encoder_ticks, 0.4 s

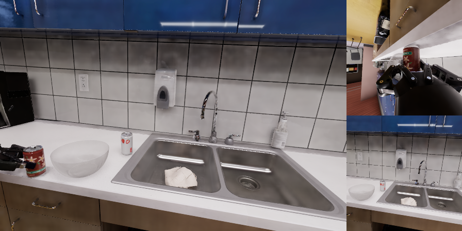R joints 56 36 -9 -118 -61 109 149, 482 216 53, 49 -76 -42, 84 54 0, 58. Camera 27 -340 384, 97 11 -23, 13 -99 6
2687,2455,1947,710,1348,3287,3738,58

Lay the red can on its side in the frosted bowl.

2697,2461,1939,707,1333,3291,3751,18
